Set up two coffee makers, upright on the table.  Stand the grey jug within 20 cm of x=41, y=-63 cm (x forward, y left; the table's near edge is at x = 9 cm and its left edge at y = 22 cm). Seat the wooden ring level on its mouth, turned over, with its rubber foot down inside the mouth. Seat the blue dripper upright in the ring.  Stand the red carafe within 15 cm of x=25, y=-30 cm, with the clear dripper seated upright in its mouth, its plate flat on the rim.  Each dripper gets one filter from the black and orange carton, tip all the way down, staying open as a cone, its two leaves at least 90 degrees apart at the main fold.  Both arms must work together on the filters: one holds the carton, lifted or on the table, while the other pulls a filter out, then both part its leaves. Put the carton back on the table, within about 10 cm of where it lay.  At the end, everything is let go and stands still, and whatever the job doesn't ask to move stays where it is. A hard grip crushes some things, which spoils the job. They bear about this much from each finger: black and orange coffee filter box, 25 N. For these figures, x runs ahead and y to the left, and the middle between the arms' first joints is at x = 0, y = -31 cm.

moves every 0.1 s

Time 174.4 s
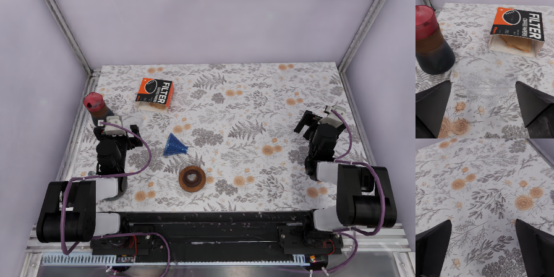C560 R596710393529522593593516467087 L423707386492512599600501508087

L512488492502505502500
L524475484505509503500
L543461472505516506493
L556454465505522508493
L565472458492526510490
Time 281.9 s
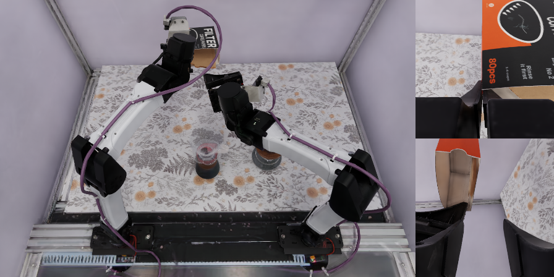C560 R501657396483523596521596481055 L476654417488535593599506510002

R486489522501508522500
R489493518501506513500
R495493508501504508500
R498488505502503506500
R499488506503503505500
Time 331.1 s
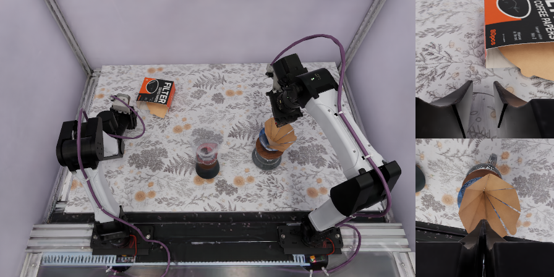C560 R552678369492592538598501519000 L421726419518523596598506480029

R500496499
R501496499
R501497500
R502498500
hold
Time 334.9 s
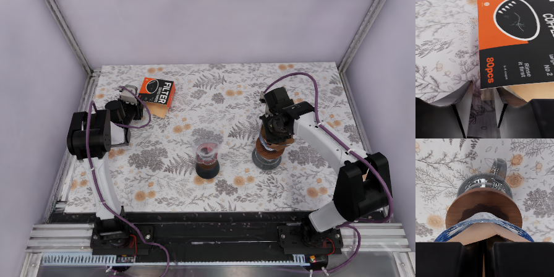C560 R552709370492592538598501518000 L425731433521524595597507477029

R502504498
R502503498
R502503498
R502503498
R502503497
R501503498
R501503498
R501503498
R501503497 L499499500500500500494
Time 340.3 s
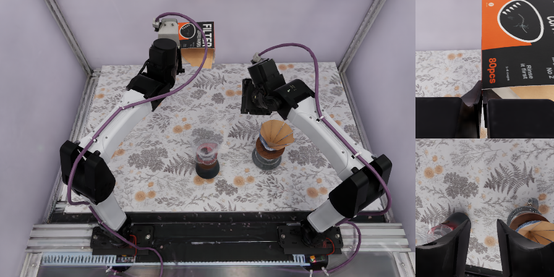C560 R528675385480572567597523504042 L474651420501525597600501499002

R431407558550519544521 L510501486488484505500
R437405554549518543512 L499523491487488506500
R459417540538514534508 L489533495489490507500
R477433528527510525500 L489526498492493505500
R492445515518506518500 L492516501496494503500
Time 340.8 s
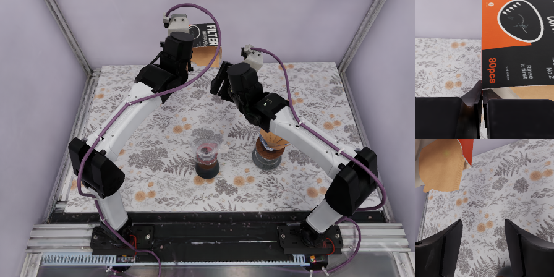C560 R509663399477537590588548503058 L477651416493533594600504506002

R497451508514503514500 L494512502498495502500
R496456504512500512500 L496510503498496502500
R496460502510499510500 L498508502499497502500
R497463501509499509500 L499505501
R498468499507499507500
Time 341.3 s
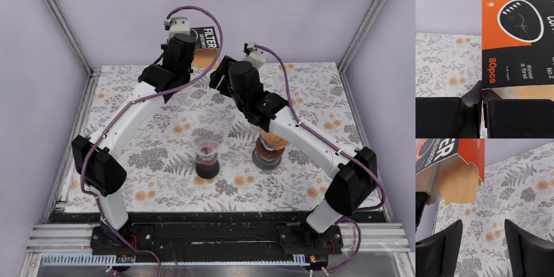C560 R509658402478529593584554503058 L476655417488535593599507510002

R499472498506499506500
R500476497505499505500
R500482497503499503500
R500490498
hold
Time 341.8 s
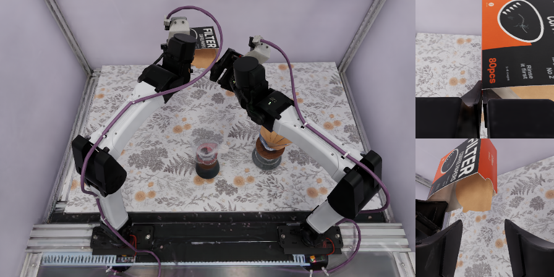C560 R509649402476521595581559507058 L475655417487535593599507511002

R499508500
R499511499498499498500
R499511500498499498500
R500510500
R500510500
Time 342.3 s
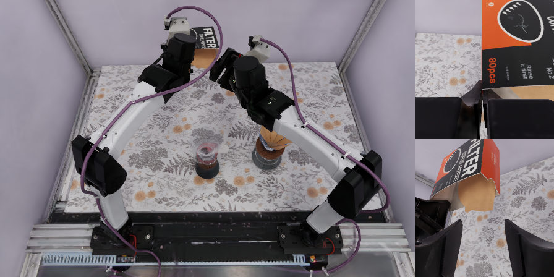C560 R508649402475521595580559508058 L475655417487535593599507511002

R501510500
R501510500
R501508500
R500505500
R500502500
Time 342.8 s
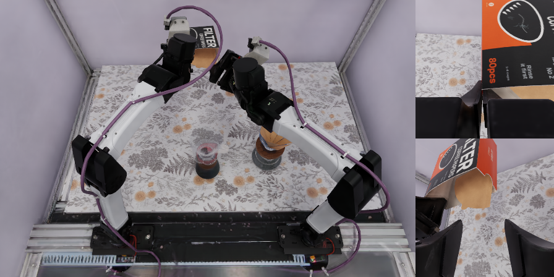C560 R508651401475522594581558507058 L476654417487535593599507511002

R500502500
R501502501
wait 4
R500503501499503507500
R500504502498505514500
R500504503498507522500
R501497505500509527500
R501490505502511530500
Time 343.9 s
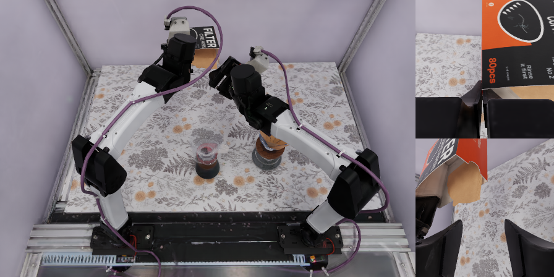C560 R507658401476526594573568499058 L476655417488535593599507511002

R502484505503512532500
R503480506504513533500
R504479506504513533500
R505479505504513534500
R504481504504512533500
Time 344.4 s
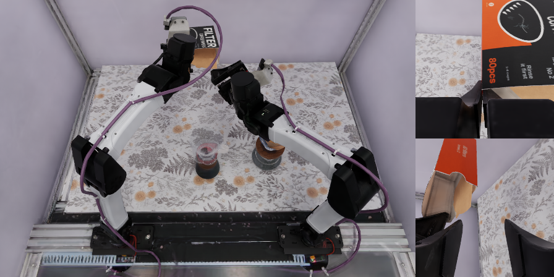C560 R508660404482522596548587489058 L476654417488534593599507511002

R504482504504512533500
R503482503503512533500
R502483503503512533500
R501486502503511533500
R500490508503509527500
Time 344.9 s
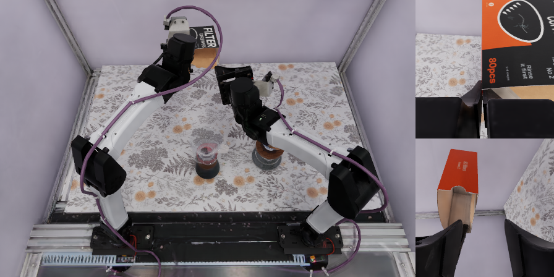C560 R509658405488517598515598485058 L476654417488534593599507511002

R500494514502508521500
R498495518502505514500
R498499520502504509500
R498495519503503506500
R499487515504502506500
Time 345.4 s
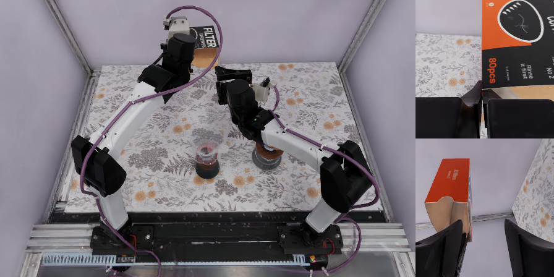C560 R509662409491518598504598482058 L476654417488534593599507511002

R498482514505502506500
R497481513505501505500
R496484515504501505500
R497488515504500504500
R496489514503500504500
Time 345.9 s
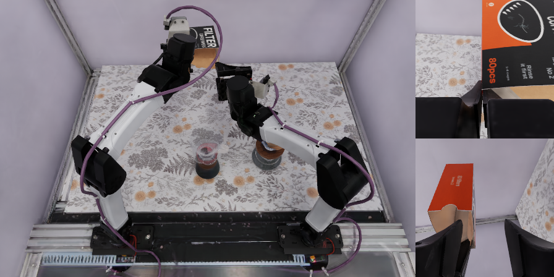C560 R509662412492517598502599483058 L476654417488534593599507511002

R496488510503500504500
R496486508504500504500
R496486506504500504500
R496486506503500503500
R496487506503500503500
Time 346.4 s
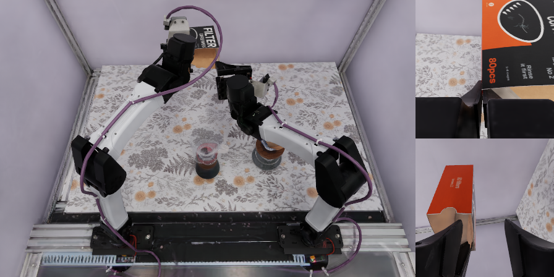C560 R509661413491516598502599484058 L476654417488534593599507511002

R497488506503500503500
R498490505503500503500
R499495503
R499496502
R499497501
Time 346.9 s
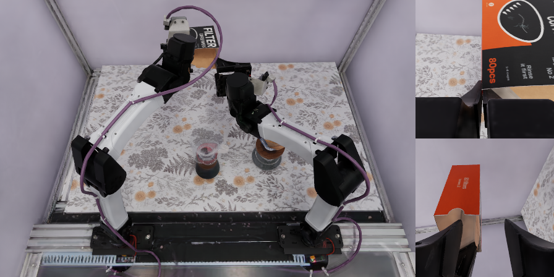C560 R508659414491514599500599486058 L476654417488534593599507511002

R500497500
hold
hold
hold
R501498499499500500473
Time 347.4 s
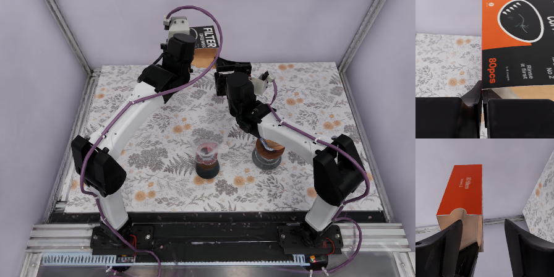C560 R508658414491513599499599487055 L476654417488534593599507511002

R503496498499500499473
R503496498499500499460
R503498498499500499468
R503500498499500499475
R502500497499500499495
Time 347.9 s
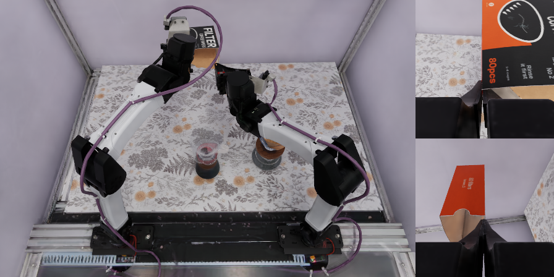C560 R508657415491513599498599487000 L476654417488534593599507511002

R502500497
R502500497
R502500497
R502498484
R502496471
R503494460
R503494453
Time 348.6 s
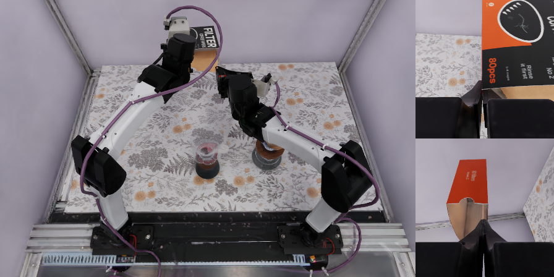C560 R508655408490513599499599487000 L476654417488535593599507510002

R503496453
R504501456498503499500
R505505458498503498500
R503506457497502498500
R509506462497498498500
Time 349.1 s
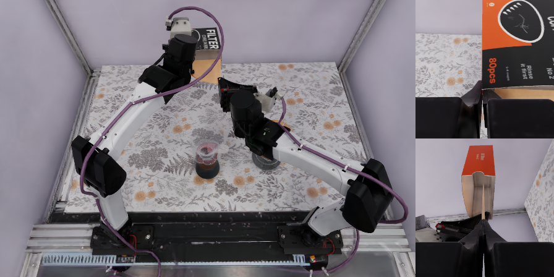C560 R511651393493512599498599488000 L478655416491536593600507507002

R514504465497494498500 L495499502
R521502480497487498500 L489498506502495500500
R524502492497484498500 L483497508503492500500
R524503502498483497500 L479497510503490501500
R516510506498486496500 L492500505501495500500
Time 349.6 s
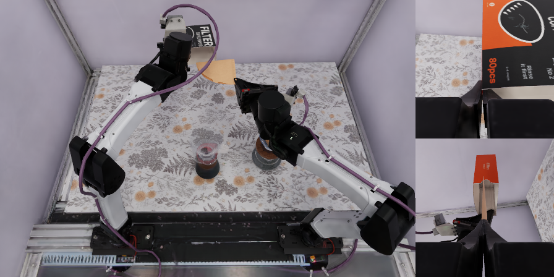C560 R521646388484512598496599488000 L473653417486534593599507512002

R504521506496485493500 L510504498
R498524504495486493500 L517505497499505499500
R500519503496487494500 L516505497498505499500
R502517504497490495500 L511505499498504500500
R501515503498491496500 L506506500498503500500
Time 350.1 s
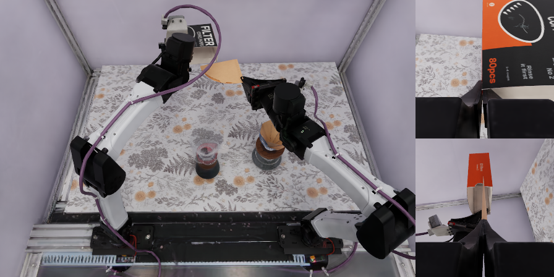C560 R526648392473515595500599484000 L474653417486533593599507513002

R500513502498492496500 L504504501498503500500
R501513502498492496500 L502502500
R503512503498493496500
R502511502499494496500
R499510501499495497500
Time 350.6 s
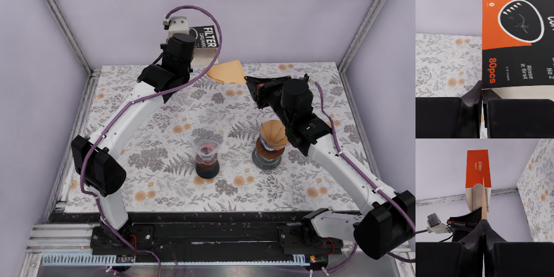C560 R529649393467517593502598483000 L476654417488535593599506510002

R496508500500496497500 L497500500
R496508500500497497500 L497500499
R497508501500498497500 L498500499
R498508501
R499507502
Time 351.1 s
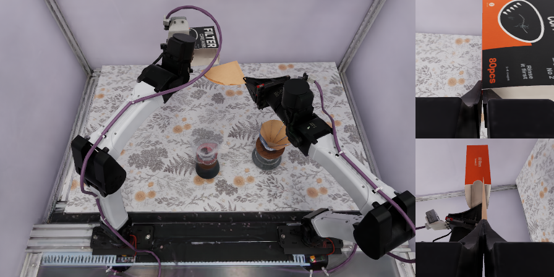C560 R528649392465517592504598483000 L476655417488535593599506510002

R499507502 L498499500
R499507502
R499506502
R499504502
hold
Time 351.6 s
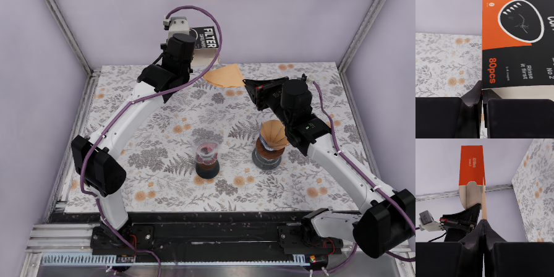C560 R528652393465519592506598482000 L476655417488535593599506510002

R500497501
R500496500
R500497500
hold
hold
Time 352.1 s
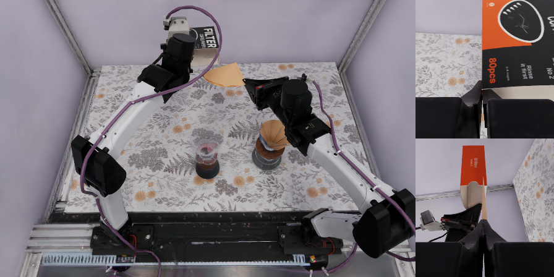C560 R528651393465518592505598483000 L476655417488535593599506510002

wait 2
L491510503501501500500
L483522506502503500500
L476532508502504500500
L473527511505506498500
L477516513509507495500
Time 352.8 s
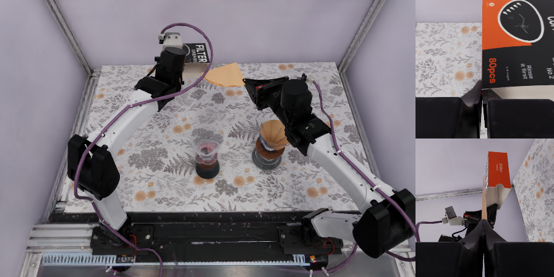C560 R528651393465518592505598483000 L466671418487540591599512509002

L481511514511509494500
L490499512511508494500
L491500513511509495500
L490504513510509495500
L484513512510509496500
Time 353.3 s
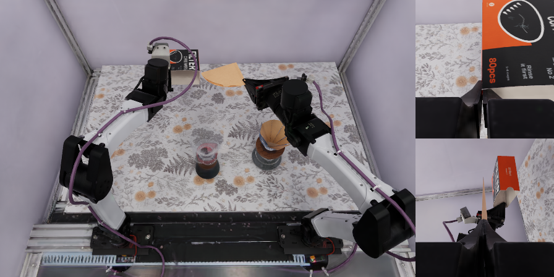C560 R528651393465518592505598483000 L458681422494537593600509503002

L487508510508508497500
L487507511509508497500
L489506512510509496500
L485515513510510497500
L488513511507508497500
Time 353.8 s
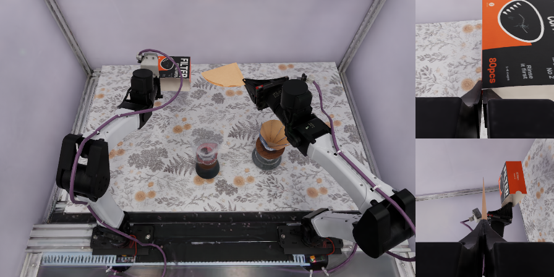C560 R528651393465518592505598483000 L450690424499534594600508498002

L487515513507508498500
L489520514507509498500
L485531513506510498500
L489528510504509499500
L487526511505509499500
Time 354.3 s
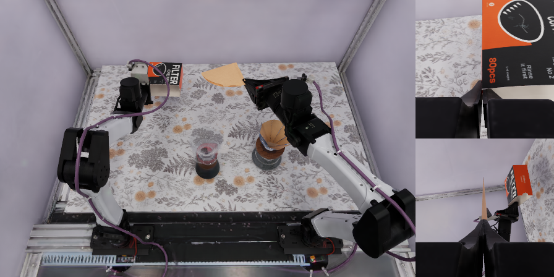C560 R528651393465518592505598483000 L439701427503533595600507495002

L489522512507510499500
L485526513508510499500
L490524510506509499500
L487524509505509499500
L488521510507510499500
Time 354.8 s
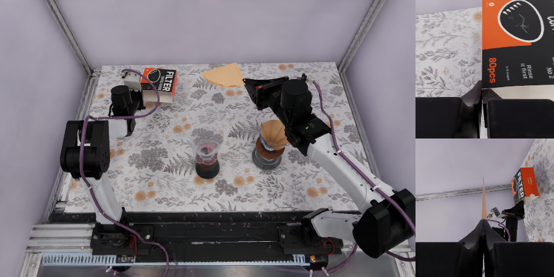C560 R528651393465518592505598483000 L431712430509530595599507489002

L485524511507510499500
L488523508506509499500
L493522506505508499500
L500515505506507499500
L502514505506507499500
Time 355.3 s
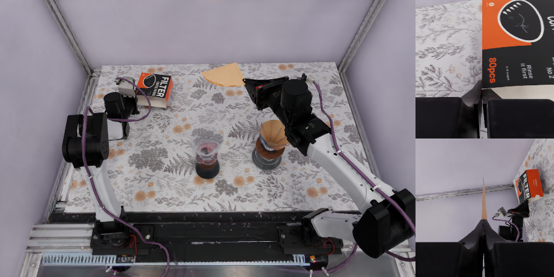C560 R528651393465518592505598483000 L424723433513528595599506485002

L503514503505506499500
L503512502504506500500
L502505502504504500500
L502504502504504500500
L503505501504503499500
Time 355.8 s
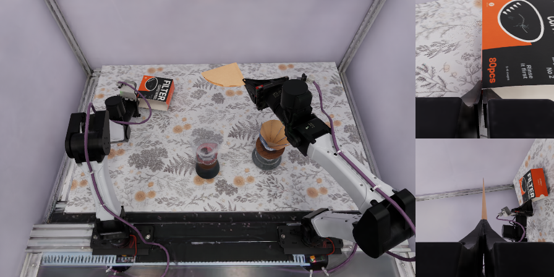C560 R528651393465518592505598483000 L425727434516527595598507482002

L504508501503503499500
L503510500502503499500
L503510500502503499500
L503507500503503499500
L503504500503503499500
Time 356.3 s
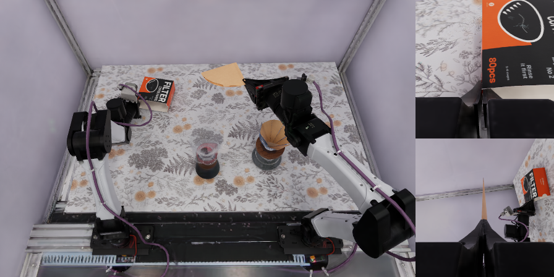C560 R528651393465518592505598483000 L425730434516525595598507482002

L503504499502503499500
L503503499
L502503498
L502503499
L502503499
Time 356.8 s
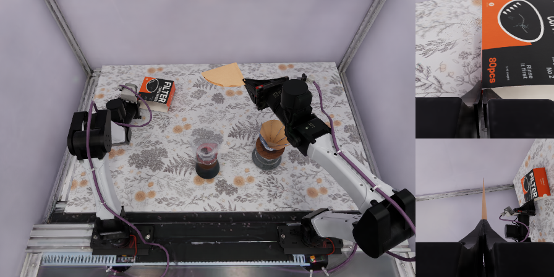C560 R528651393465518592505598483000 L425730434517524595598507481002

L502502498
L502501498
L502501498
hold
L500501500499499500525
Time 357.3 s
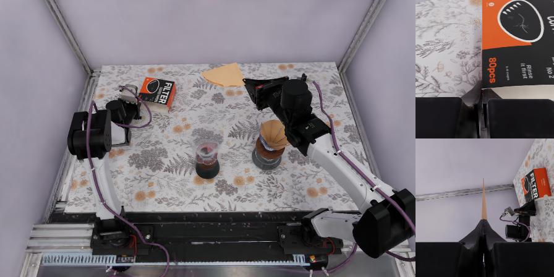C560 R528651393465518592505598483000 L425730434519523595598506479004

L500501500499499500525
L500501500499499500520
hold
hold
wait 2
L496497486
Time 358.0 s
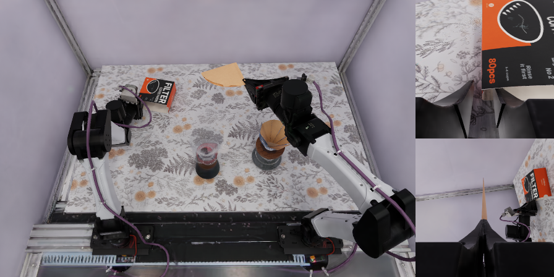C560 R528651393465518592505598483000 L425730434519523595598506479026

L493493472
L491479461
L490464458
L494438474503501501500
L501416489504503501500
